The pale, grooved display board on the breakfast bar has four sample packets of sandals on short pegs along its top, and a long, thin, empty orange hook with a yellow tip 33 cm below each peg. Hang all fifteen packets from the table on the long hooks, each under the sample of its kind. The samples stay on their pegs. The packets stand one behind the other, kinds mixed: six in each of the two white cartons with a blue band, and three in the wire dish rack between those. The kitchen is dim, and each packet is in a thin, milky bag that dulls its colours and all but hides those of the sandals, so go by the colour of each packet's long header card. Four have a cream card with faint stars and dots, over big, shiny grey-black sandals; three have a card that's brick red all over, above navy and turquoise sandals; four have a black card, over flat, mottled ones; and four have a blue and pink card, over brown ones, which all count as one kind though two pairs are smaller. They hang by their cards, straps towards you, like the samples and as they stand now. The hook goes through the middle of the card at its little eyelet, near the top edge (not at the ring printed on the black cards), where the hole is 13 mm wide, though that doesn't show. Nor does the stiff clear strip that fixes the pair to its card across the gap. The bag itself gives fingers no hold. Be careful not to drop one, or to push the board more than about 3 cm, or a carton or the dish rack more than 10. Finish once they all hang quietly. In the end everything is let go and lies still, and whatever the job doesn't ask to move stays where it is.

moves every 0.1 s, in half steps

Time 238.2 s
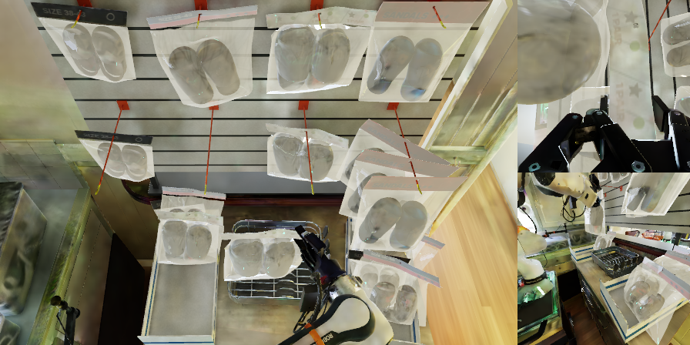C554 R531740375448504585501400505047e466728251

R587412495511514498490
R592412497511514498490
R598410498511516498490
R585414496510512496490
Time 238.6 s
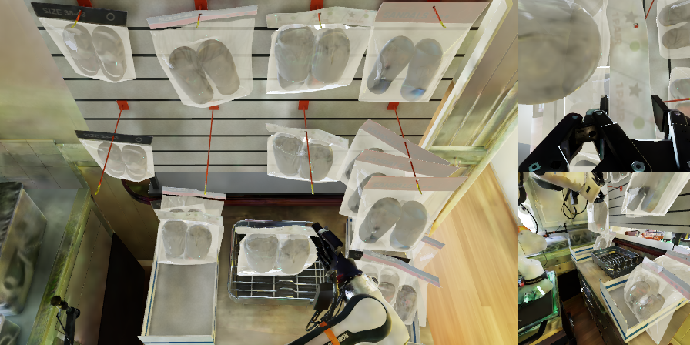C554 R542737376452503588501400504047e471726253

R578416496510512496490
R571418496510510496490
R565420495510512496490
R558422494510510496490
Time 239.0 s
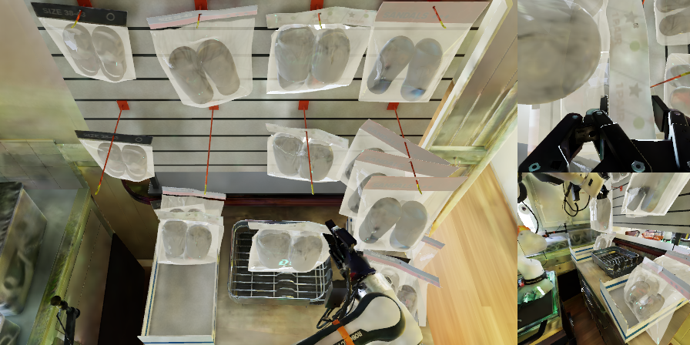C554 R550734376455503589501400504047e476724255

R550426493510510496490
R544428491511508498490
R541430491511508498490
R539430490510508496490
